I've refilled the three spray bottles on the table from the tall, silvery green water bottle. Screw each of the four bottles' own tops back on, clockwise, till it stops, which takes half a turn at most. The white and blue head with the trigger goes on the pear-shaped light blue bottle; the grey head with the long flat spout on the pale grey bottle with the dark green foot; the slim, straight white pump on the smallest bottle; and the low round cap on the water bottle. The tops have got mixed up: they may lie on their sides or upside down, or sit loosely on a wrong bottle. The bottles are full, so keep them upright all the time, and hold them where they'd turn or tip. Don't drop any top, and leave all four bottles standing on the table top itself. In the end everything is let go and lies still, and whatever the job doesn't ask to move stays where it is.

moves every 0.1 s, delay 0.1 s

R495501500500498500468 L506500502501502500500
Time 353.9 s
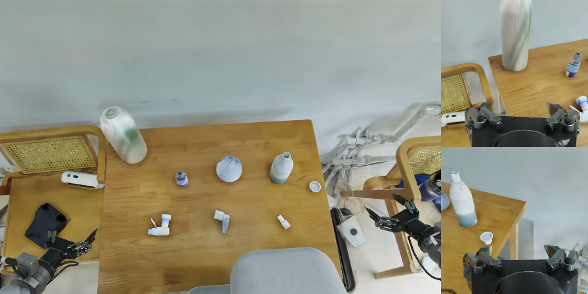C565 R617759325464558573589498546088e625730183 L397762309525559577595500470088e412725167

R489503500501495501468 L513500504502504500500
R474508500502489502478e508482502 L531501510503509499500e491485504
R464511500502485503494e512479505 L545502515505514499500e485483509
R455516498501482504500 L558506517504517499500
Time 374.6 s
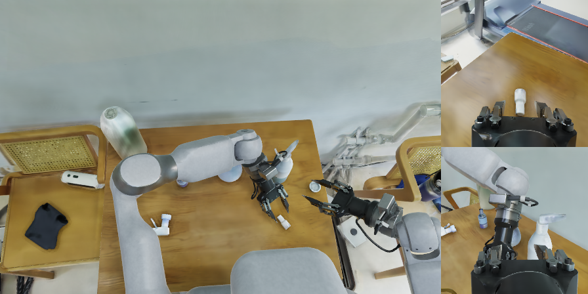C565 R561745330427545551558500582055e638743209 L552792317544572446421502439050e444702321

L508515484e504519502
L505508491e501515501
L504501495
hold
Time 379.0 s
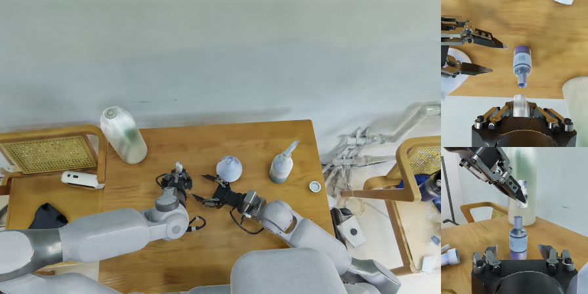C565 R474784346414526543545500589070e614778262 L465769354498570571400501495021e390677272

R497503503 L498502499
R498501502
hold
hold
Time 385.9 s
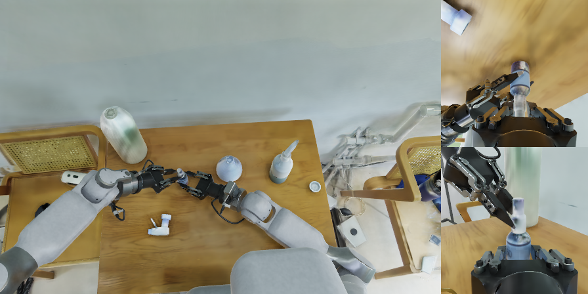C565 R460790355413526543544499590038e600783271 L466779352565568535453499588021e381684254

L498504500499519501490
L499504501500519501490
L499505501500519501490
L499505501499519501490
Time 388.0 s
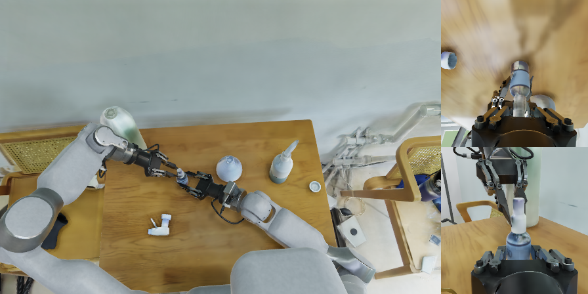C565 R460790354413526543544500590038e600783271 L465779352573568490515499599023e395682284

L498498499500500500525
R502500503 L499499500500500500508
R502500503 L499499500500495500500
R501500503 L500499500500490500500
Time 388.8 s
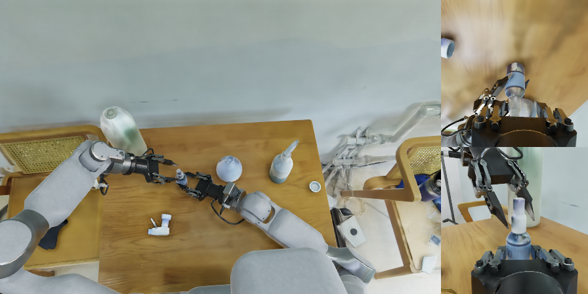C565 R460790354413526542544500590038e599783271 L464780354571569514481499598050e387681269

L505496492500469498500
L507495492500471498500
L508496493500473499500
L508496494500475499500
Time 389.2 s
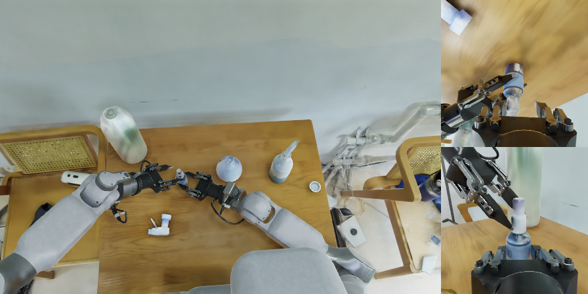C565 R460790354413526542544500590038e599783271 L463780354556569545438499578050e379688249

L508497494500476499500
L507497494500477499500
L507498493500479499500
L507499495500479499500
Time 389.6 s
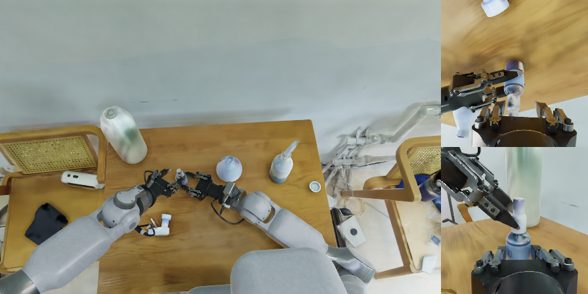C565 R460790354413526542544500590038e599783271 L463779354535568564413499549050e378692245

L507500495499483500500
L507501495499487500500
L505500498500492500500
L505500497500497500500
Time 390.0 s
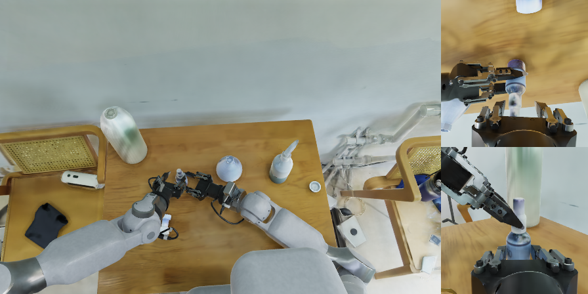C565 R460790354413526542544500590038e599783271 L463779353519569570403500526050e380687254

L502499499
L502499499
L502499500
hold
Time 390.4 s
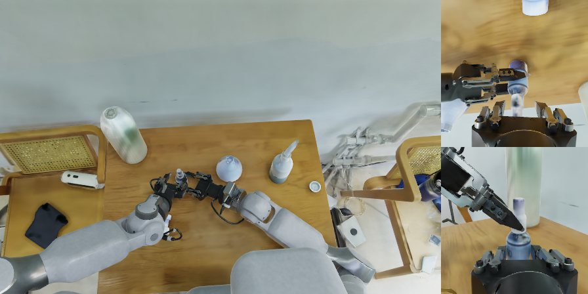C565 R460790354413526542544500590038e599783271 L464779353517569571403500524050e381686256

hold
hold
hold
L501500500500500500460
L503502499500500500460
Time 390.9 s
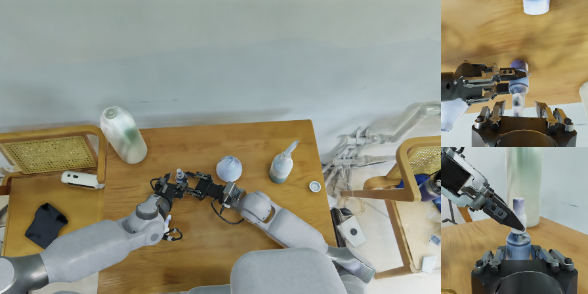C565 R460790354413526542544500590038e599783271 L464779353518568571403500524044e381686257

L502503499500500500462
L500503500499500501480
L500503499499502500480
L500504499500504500480
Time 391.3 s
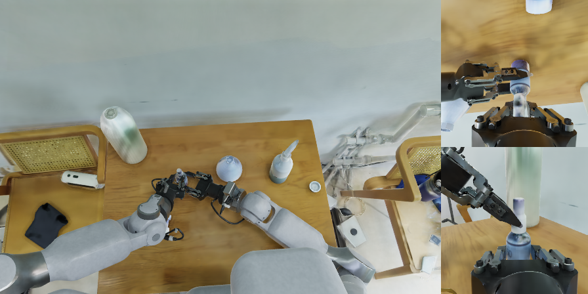C565 R460790354413526543544500590038e599783271 L465779353518568571403500524021e381686257

L499504498499507500490
L499504498499511500490
R499500498 L498504498499514500490
R499500498 L498504498498516499490
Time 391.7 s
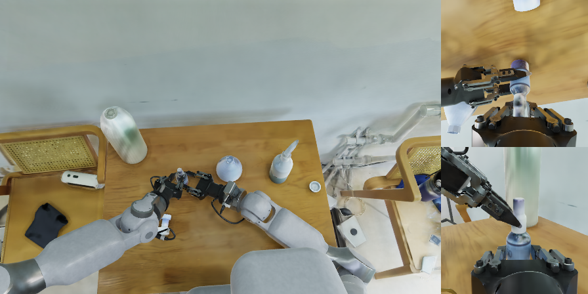C565 R460790355414526543544499590038e599783271 L466779353527568569407499537021e379688252

R499500498 L497503498498516499490
R498500498 L497503498499516500490
R498500498 L497503498499517500490
R499500498 L497504498499517500490
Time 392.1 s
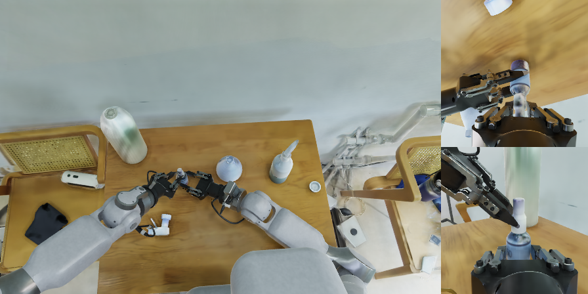C565 R460790355413526543544499590038e600783271 L466779353543568559420499560022e377692244

R499500498 L500500500500500500490
L500500500500500500490
R499500498 L501500497500505500490
hold
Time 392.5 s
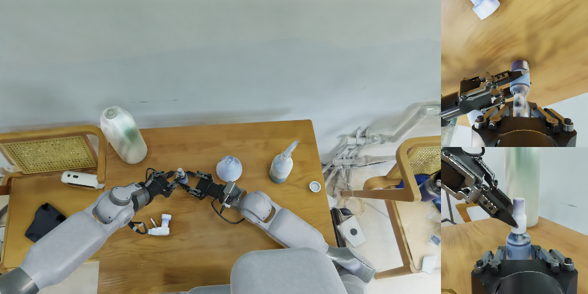C565 R460790355413526543544499590038e600783271 L466779353548568556425498567022e377692244

hold
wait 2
L500501499500502500490
L500502499500504500490
L500500500500500500490
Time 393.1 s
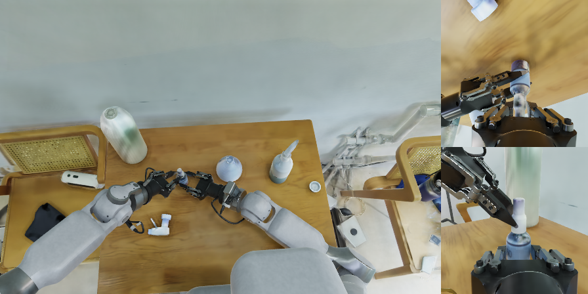C565 R460790355413526543544499590038e600783271 L466779352550568554427499568022e377692244

L500500500500500500490
hold
hold
hold
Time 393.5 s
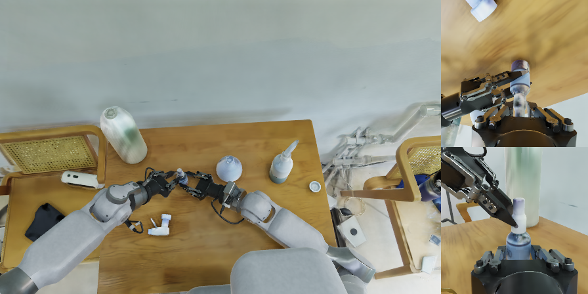C565 R460790355413526543544499590038e600783271 L466779352550568554427499569022e377692244

hold
R500500500500500500540 L500500500500500500538
R500500500500500500540 L500500500500500500538
R500500501500500500540 L500500500500500500532
R501498503501501500526 L500500500500500500513
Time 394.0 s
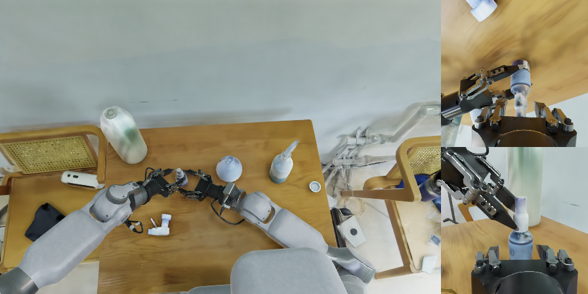C565 R460790354413526542543500590068e600783271 L466779352550568554428499569051e377692244

R501498503501501500512
R501499502500500500505
hold
R501499502
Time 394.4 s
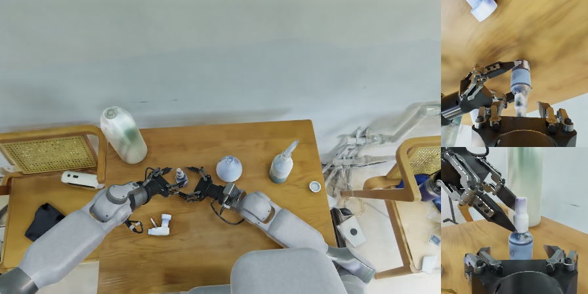C565 R460790354413526542544500590087e600783271 L466779352551567554428499569058e377692244

R501500502
R501500502
hold
R506498499499498498500 L498498498
R511496496498496496500 L496495496
R520487493499492493500 L494491494499500500500
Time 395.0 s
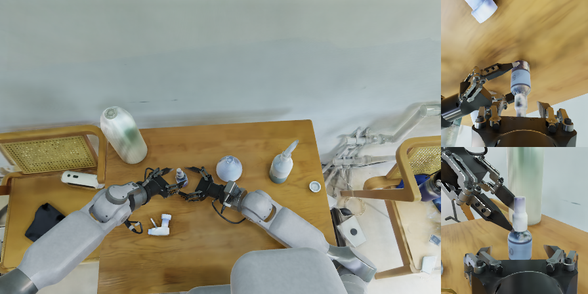C565 R461790353413529540542500591087e601782272 L465778352550568554428499569058e377693242

R524481487498489491500 L492488492499499501500
R531471483503489492500 L493490492496497504500
R531465475506489493500e543461511 L497493492493496505500
R538465471507491494500e549457500 L499498493491495508500
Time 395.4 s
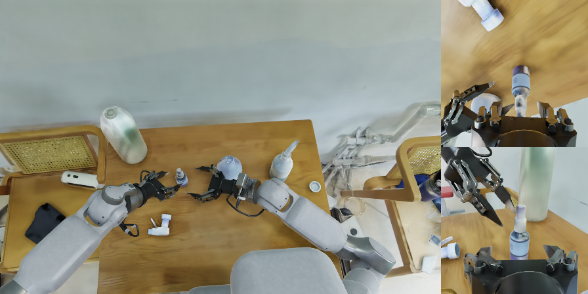C565 R473782348412539527528496596087e613772277 L462776348546573551425501566058e377696238

R542463469509491495500 L500503493489494510500
R550469474506494497500 L501506491488494510500e519445535
R556471481504497499500 L499508490488494509500e524444534
R561480487500501499500 L495509488489493509500
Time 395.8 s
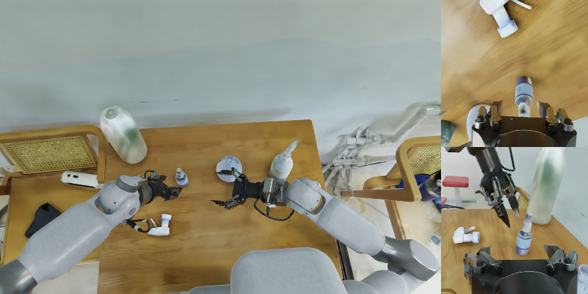C565 R493769338412542523518486597087e633753272 L462778344533585540419504558058e381680249

R562483490497502499500 L494509488489492508500
R561485492495504499500 L495508485489493507500e528460522
R560485495495506499500 L494507484490492507500e533457519
R556484493494508499500 L489505482490491507500
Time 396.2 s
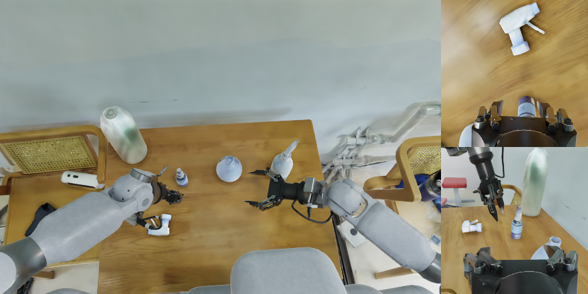C565 R519761336413543525523491597087e648723255 L461782337520594528412505547058e391664259

R555485492493509499500 L490504479490490506500
R554484489493511499500 L489503477490489505500e530468507
R556483488493514499500e458395464 L488502475489488505500e534466506
R551481487497516500500e456422459 L484503478490487505500
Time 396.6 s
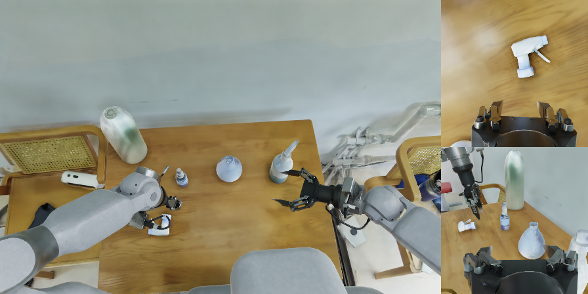C565 R542752334417545534538500593087e645675241 L457784327511598514405506532058e402652263

R548483487499516500500 L485506481491488504500
R533488489500512501500 L489510487493491503500e519488510
R521492494501508500500 L492512493496494502500e518492513
R509497495501504500500 L495510497498497501500
